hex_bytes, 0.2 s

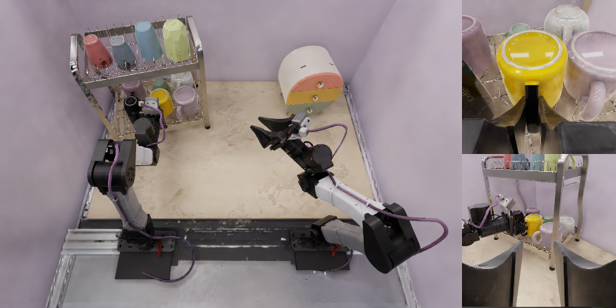R 89 633 460, -74 -37 57, 61 1 79, 36. L -289 826 660, 0 5 100, 100 1 0, 13. Camera 954, 1 87 49, 100 -1 0

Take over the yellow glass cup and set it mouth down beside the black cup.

8008008008008008009927997FE8028067D37FFFFF
